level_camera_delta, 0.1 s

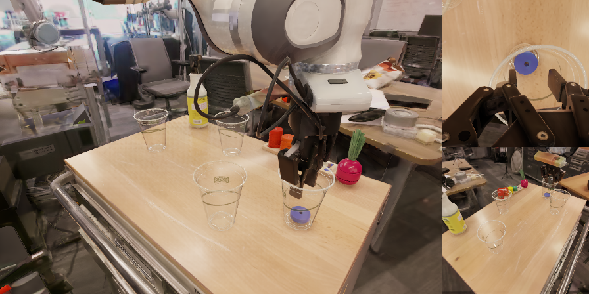R 140 273 357, 0 100 1, 74 -1 67, 42. Camera 355, -1 47 88, 100 2 0

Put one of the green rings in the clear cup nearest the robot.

R501475499500500500499
